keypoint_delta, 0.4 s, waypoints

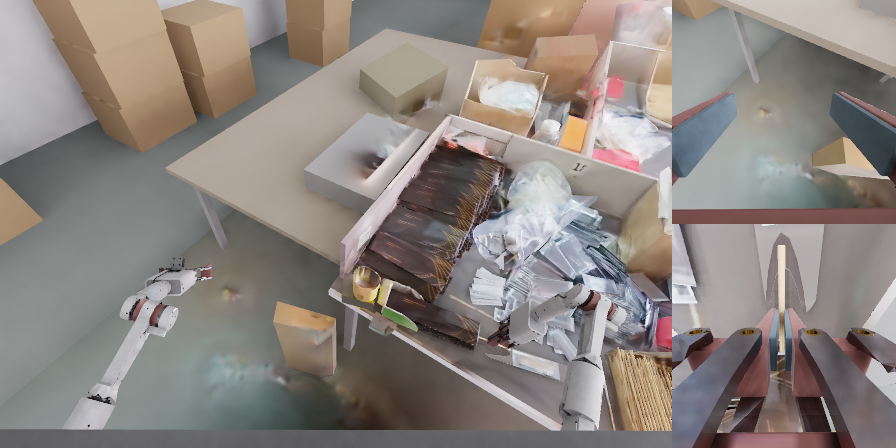R 460 915 360, -17 98 8, -40 0 -91, 4. L -412 796 533, -3 66 75, 100 0 3, 78. Base. Camera 955, 0 75 66, 100 0 0

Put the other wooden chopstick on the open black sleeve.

R485499506506500514495500490 L500500500 B500500500
